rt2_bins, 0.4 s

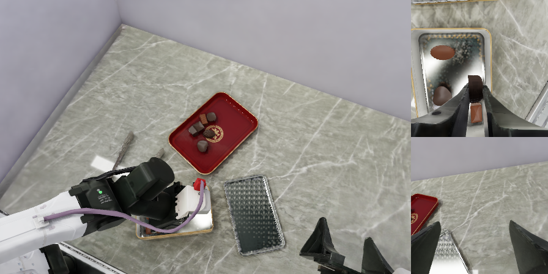R 308 -219 232, 100 5 0, 5 -98 -18, 89. L 221 90 92, 19 -62 -76, -87 -47 17, 18. Camera 167 -7 773, 36 17 -92, 41 -91 -1

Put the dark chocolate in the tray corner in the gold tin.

0 128 128 128 128 128 128 2 124 130 100 142 149 128 240
